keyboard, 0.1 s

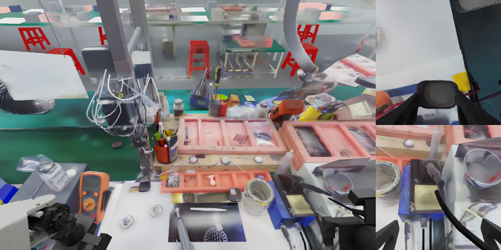R 380 488 198, 9 61 79, 99 -14 -1, 89. L -303 644 172, 6 100 -1, -24 0 -97, 42. Base. Camera 709, 0 67 74, 100 0 0

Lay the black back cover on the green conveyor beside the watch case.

L> d3 r1 s1 k1 q3 l1 x11
